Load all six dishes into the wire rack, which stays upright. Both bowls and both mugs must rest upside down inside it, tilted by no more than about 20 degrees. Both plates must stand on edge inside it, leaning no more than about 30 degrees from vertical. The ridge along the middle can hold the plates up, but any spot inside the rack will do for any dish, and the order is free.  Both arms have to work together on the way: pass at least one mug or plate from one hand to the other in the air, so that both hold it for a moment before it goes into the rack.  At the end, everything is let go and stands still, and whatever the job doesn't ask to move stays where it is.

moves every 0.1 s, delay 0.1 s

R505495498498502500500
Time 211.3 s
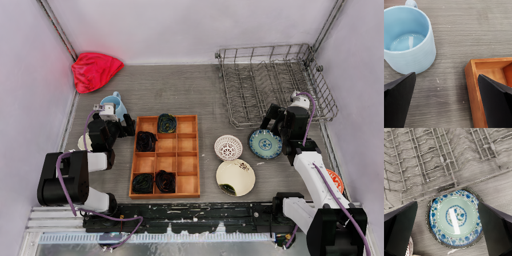C560 R573706373511553584595518476085 L419721386511530595599491492085

R510490496496504499500
R520495490492509498500
R530496487490514497500
R541505479485519495500
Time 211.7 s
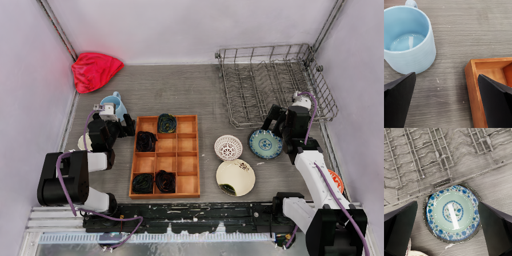C560 R575707371514558580595516472085 L419721386511530595599491492085

R548514470481523494500
R550516462478526493460
R550514456477527493460
R548510450476527492467
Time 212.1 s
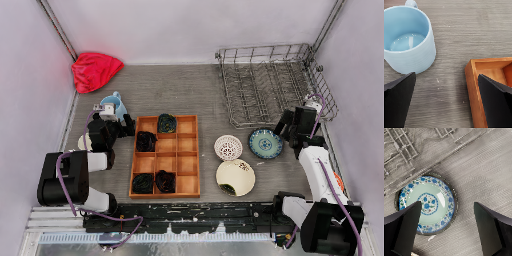C560 R588713363531571564588505452060 L419721386511530595599491492085

R547507446475527492493
R541503444475525492500
R536500445476523492500
R528497451479519493500
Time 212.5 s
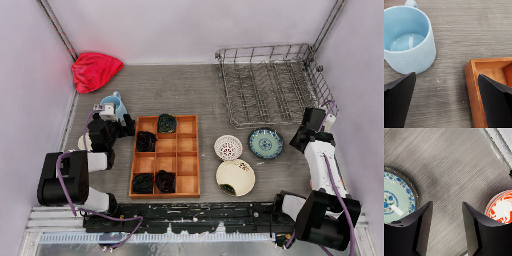C560 R600717349547581536574486434040 L419721386511530595599491492085

R524496457482516493500
R519498467487512494500
R516500475491510495500
R512499484494507495500
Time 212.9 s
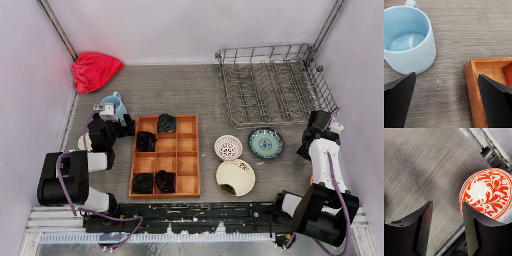C560 R606719338553584516564473428040 L419721386511530595599491492085

R508499488495505496500
R505499490496503496500
R505499491496503497500
R504499491496503497500
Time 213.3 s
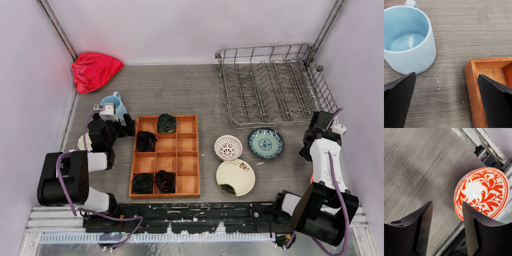C560 R607719336554583513562472427040 L419722386511530595599491492085

R504499491496503497500
R504499492497502498500
R502499494498502498500
R501500496
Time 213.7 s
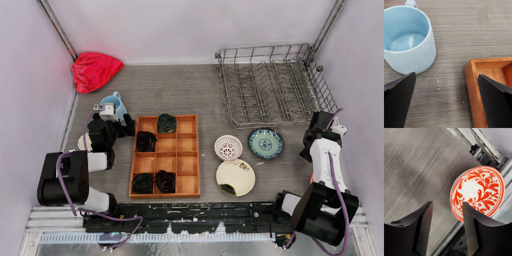C560 R608719335556582511560469427040 L419722386511530595599491492085

hold
hold
hold
hold
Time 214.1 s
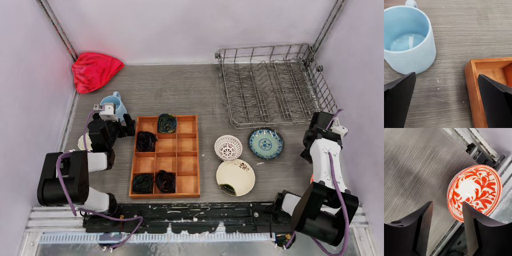C560 R609719334557582509559467426040 L419722386511530595599491492085

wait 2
R500507497 L500496500
R500514493 L501492500
R502520492 L502488500498499498500
R505520497 L503482502498499498500
R508518502504498499500 L504480503497498496500
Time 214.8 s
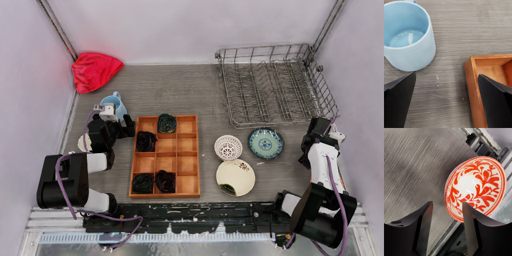C560 R608724330556583506558466426040 L419722385511532594599490492085

R508517505504497499500 L507479505496497495500
R508514507504497500500 L508483504492495493500
R506511509504496500500 L507485504490494493500
R504507510504496500500 L503486505488491493500
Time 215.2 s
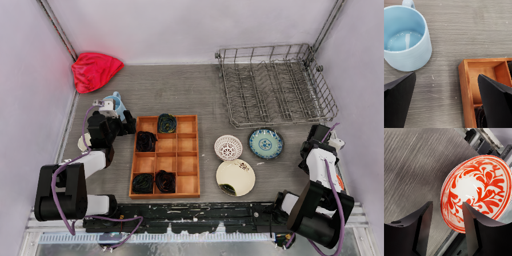C560 R610730327557582505556465425040 L421717385511536593599486494085

R502504510503496501500 L500487505486489493500
R501502509503496501486 L495488506485487494500
R501501509502496502486 L492488506484485495500
R500499509502496502464 L487489507483484497500
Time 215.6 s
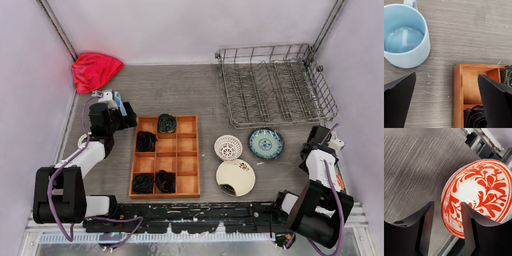C560 R610731328558581506556465425031 L421713387505547588598481504085

R499497509502496502473 L485493508481483498500
R499496508502497501484 L481497508480481499500
R501495507501498500495 L478497508480480500500
R502495506501498500495 L475497507480479502500
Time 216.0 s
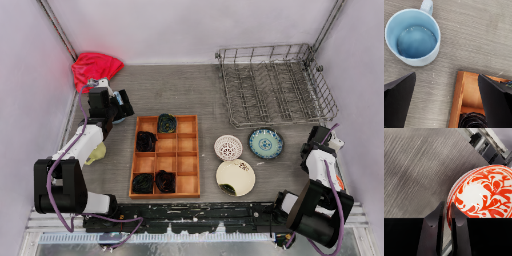C560 R610731328556582508558467426005 L417710392493560580596481522085

R502495506501498500495 L472496507480478503500
R503482506501499499495 L469497506480478503500
R503469507 L467499504480477503500
R502452510501497498495 L464501501480476503500
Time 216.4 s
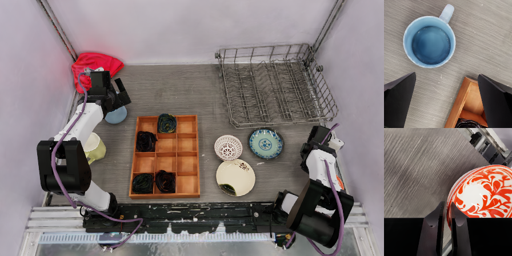C560 R610730328556583507559467426005 L412708397480572566591489540085

R502440513502495498495 L461502499480475504500
R490442522501485501495 L463503496482475503460
R477450530499475505495 L466504493483475502460
R464463538497467508495 L472505489485477501472
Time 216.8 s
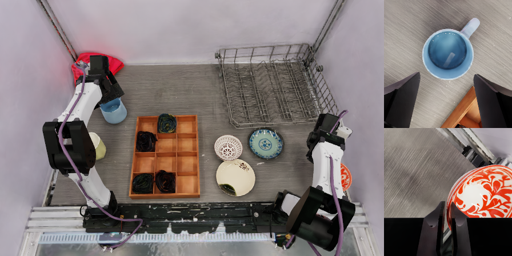C560 R610715334556582513562469428005 L403709401467581548581498559059

R459472542496463509495 L476504488487479501500
R455475544497462509495 L480505488490482501500
R453474546498462508495 L483505488492484501500
R450470549501462507495 L485506490494487501500
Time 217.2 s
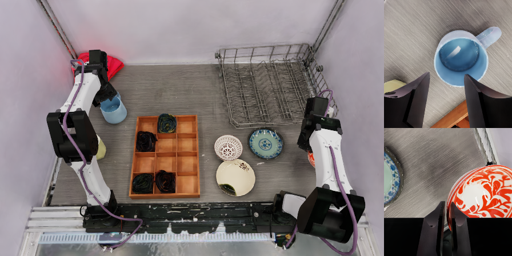C560 R597707347542587528586473456005 L399711400461586532570505571045

R448467552502461507495 L486507492496489501500
R444466551503461507495 L488504494498491501500
R441465551504461507495 L489500496499493502500
R437466550505460507495 L490498496499495502500
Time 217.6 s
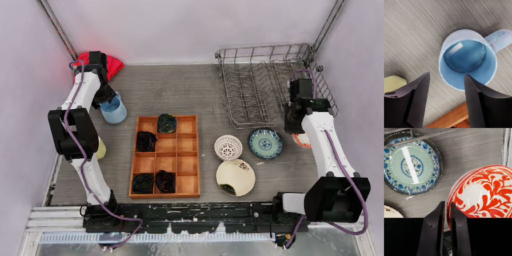C560 R581699362523589540597480490005 L397714398460588527565506576045

R434466549505460506495 L490498496498496502500
R431468547506460506495 L491498496498496502500
R429469546507460505495 L491498496498496502500
R427474544508459505495 L492498497499496502500
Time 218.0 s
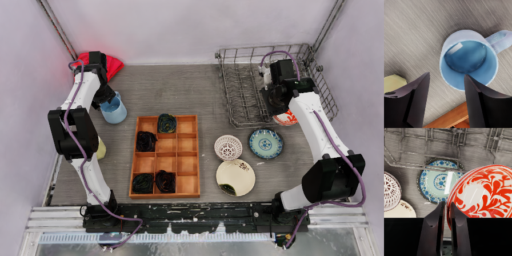C560 R562692376501588547595485527005 L397714398460588526564507577045

R425476544508459504495 L494497499500498502500
R424483543509459504495 L497497499
R422487544510459503495 L499498500
R423496543511459503495 L500498501
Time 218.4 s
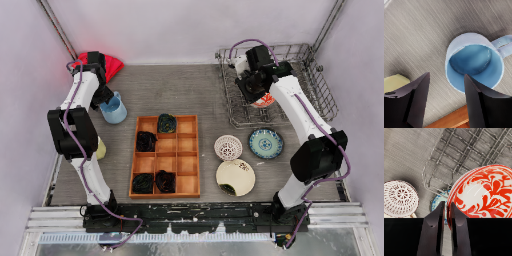C560 R540689389482587546579486559005 L395714397457587524562509578045

R422500545513458503495 L500498501
R425509546514459502495 L501498501
R427515547516459502495
R432523545516461502495
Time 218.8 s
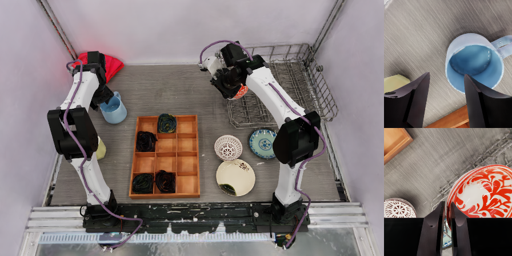C560 R520697399468587538552483584005 L395714397457587524562509578045

R436529544517462502495
R443531540517466503495
R448531537517469504495
R457523530515475506495
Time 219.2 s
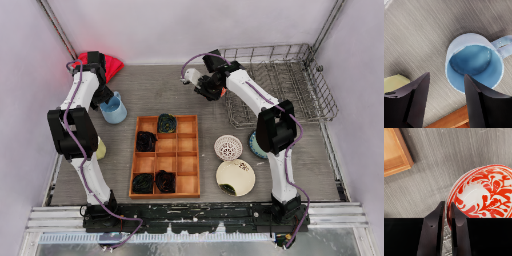C560 R506715407461587529523478595005 L395714397457587524562509578045

R464517525514480507495
R472510519512485507495
R476508514510489507495
R480508509507491506495
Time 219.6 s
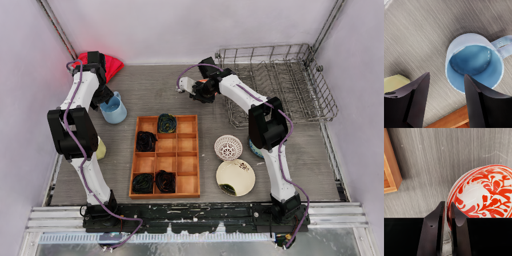C560 R501725412457585529508472596005 L395714397457587524562509578045

R481508506505493506495
R483506504504494505495
R483504503503494505495
R483500503503494506495
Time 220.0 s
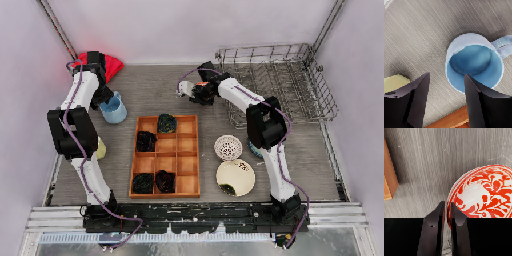C560 R500730412456586528506472596005 L395714397457587524562509578045

R484497504504495506495
R484495503504495506495
R485495503503495506495
R485494502503495505495
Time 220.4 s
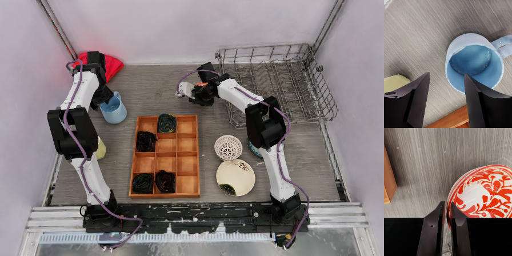C560 R500731413456585529506471595005 L395714397457587524562509578045

R485494501502495505495
R487494501502496505495
R489495502502497504495
R493495503502498503495
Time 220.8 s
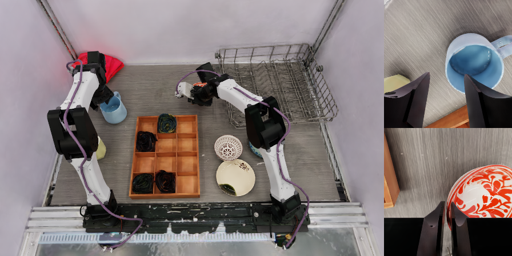C560 R497731412453584528504471595005 L395714397457587524562509578045

R498497503
R500498502
R501499501
R502499501
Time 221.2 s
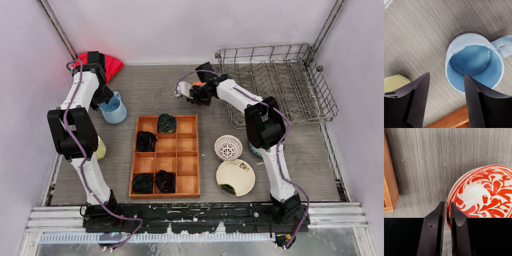C560 R496730413450582528503469595005 L395714397457587524562509578045

R502499501
R502499501
R502499501
R502499501
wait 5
R500502500 L500510498500498500500
R500505500 L500519495500497500500
R501505500500500499525 L500528494499497500500
R501505500500500500525 L499534493499497500500
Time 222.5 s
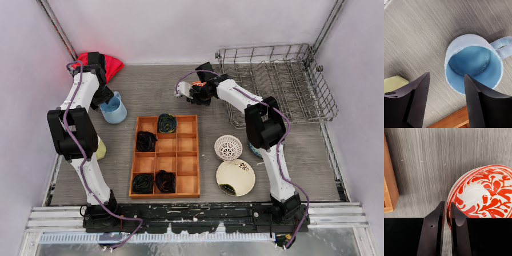C560 R496730413450582528503469595006 L395715397457587524562508578045

R501505500500500499522 L498533497
R502506498 L498532499
R502497492 L498527500
R503487489 L498524500
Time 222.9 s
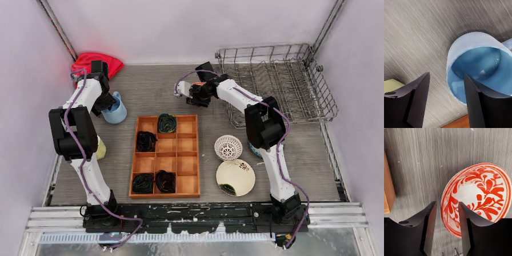C560 R495730414449581529502467594029 L395723395457587524561509579045

R504476487496504500500 L498520499
R505465485494506501500 L498516498
R507461491491512506500 L499514497498498500481
R508459498488518510500 L499514496497498500481
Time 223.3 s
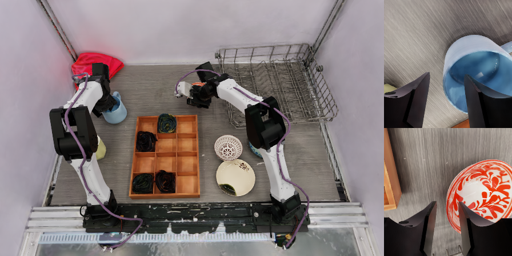C560 R496729412451583527503471596029 L395725397457586526561507579042

R511465500483523513500 L499511495497498500461
R513473499479526515500 L499509494496498500473
R516481496476528515500 L499509494496498500485
R514490491472528515500 L501509495497498499500
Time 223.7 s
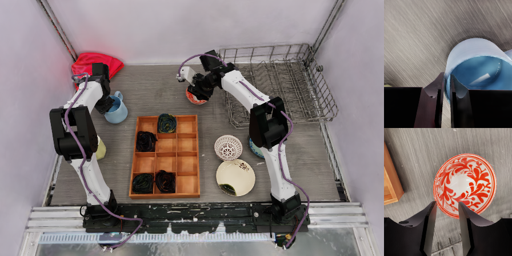C560 R498717415446579530524480595029 L394725397456586526561507579004

R511493486470527515500 L500509495497498499500
R508492484470526516500 L500509495497498499500
R507490481469526516532 L500493498498498499497
R507486480469526516532 L500478501500498499497
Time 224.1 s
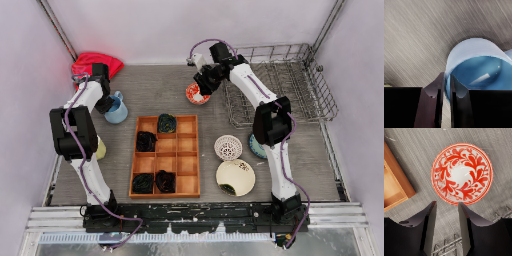C560 R502712416443577529548503588034 L394725397456586526561507579004

R506479479469525516523 L506460509506500498497
R505475477470525516500 L512444522513503497497
R505472474469525516500 L529444538524509494497
R505468472469525516500 L545446547532515491497
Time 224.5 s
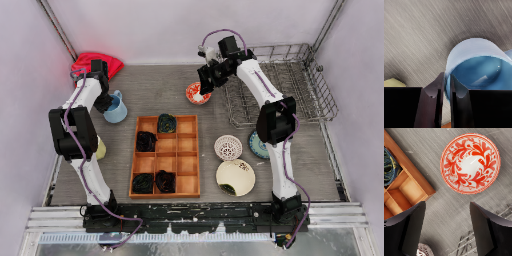C560 R505706414438575525565529570061 L395721396457587525561508579004

R505459470470524517500 L562449550538521488497
R504449470471524517500 L571452552541525486497
R504441469472524518500 L574453549541527485497
R504439467472523517500 L573449548542528485497
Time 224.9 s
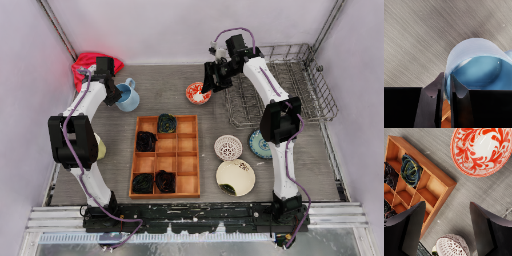C560 R508702409435573520573553543061 L411714404472582550572484567004

R503441466471523517500 L574442544544529485497
R503444465470522516500 L577433541546530484497
R503447465469522516500 L580424535548530484497
R503451463467521515500 L582418530549531483497
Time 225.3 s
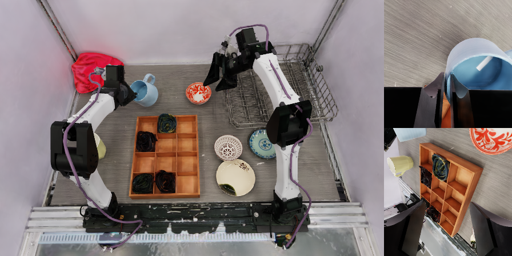C560 R510688403429568519570570514061 L429713409495570571582462543004

R503455463466520515500 L582417520548531483497
R504459463464520515500 L581417513547532483497
R504463463463519514500 L579417504547532483497
R504465465462519513500 L578416498547532482497
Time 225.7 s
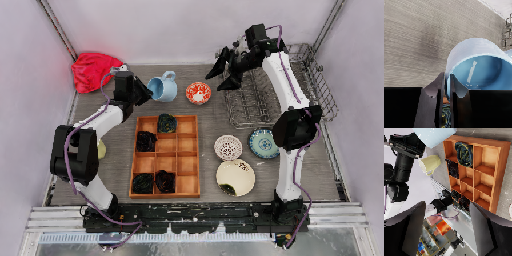C560 R511676396424563517561577483061 L450708411522549584583445511004

R503467467462518513500 L576413490547532482497
R503469467462518512500 L574411483547532482497
R503472469461517512500 L569412476547531482497
R503473471461517512500 L563417469545530483497
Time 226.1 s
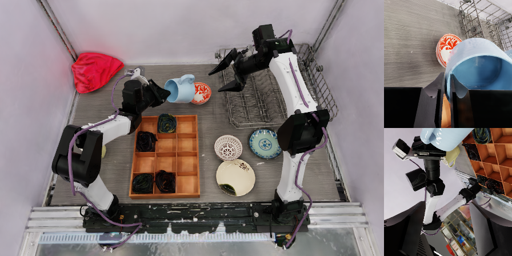C560 R513669390421560513548573451061 L469701407548525584574437477004

R501477475463515511500 L551427468540526485497
R499481477464514510500 L541436468535523487497
R496484479469511508500 L530446471530518489497
R493487480472509507500 L522453474526515491497
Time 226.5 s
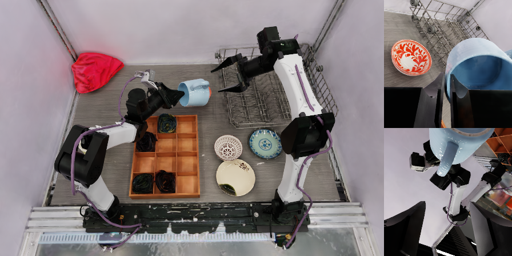C560 R513664386418556508534560427061 L483692399566502575560439448004

R490489482478507506500 L515458481522511492497
R488491483483505505500 L511462487519508493497
R490492485488503504500 L508464492517506493497
R492491487492501504500 L507466494516505494497
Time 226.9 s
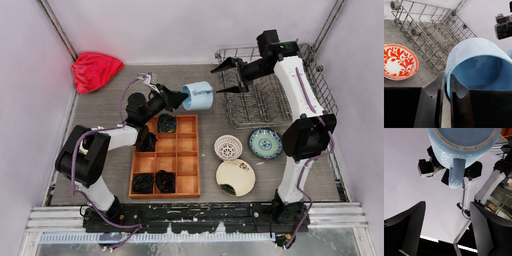C560 R512664384417555505526548416061 L486689395572494569554442439004

R495492489494501503500 L506469494514504494497
R497493490494501503500 L506470494514504495497
R498493489494500503500 L505470495513503495497
R498493489495500503500 L504473496512503495497
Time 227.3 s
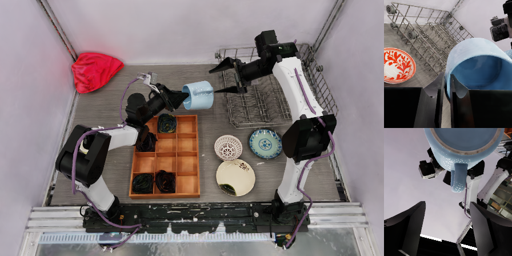C560 R511663384416554505525546415061 L487687394573491568552444436004

R498493489496500502500 L502477498510501496497
R498496491496500501500 L500480500508500496497
R498498495497499501500 L499485501506499497497
R499501498 L499490501504499498497
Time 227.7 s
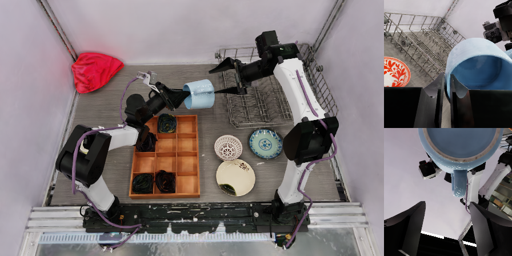C560 R510661382415552504523545414061 L488683393574485565549447431004

R500503500 L499494502
R501503502 L499498502
R500503502
R500503503
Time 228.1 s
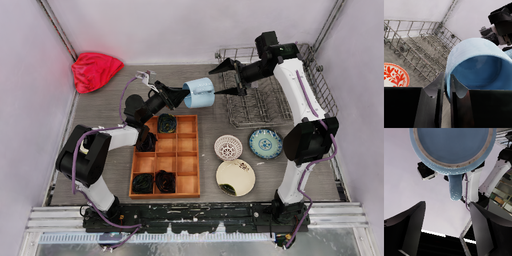C560 R510661380415552502524543413061 L488680393574481564548449429004

R500503504
R500503504
R500503504
R500502503
R501500502
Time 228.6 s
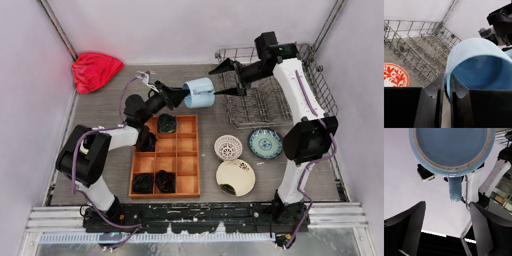C560 R510662381415552502524542412061 L488680393574481564548449429004

R501498501
R501498501
hold
hold
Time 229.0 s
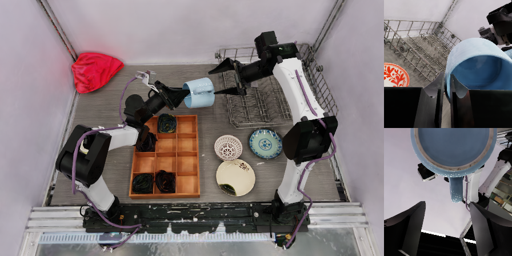C560 R510661381415552502524543413061 L488681393574481564548449429004

hold
hold
hold
R497505498502501499500
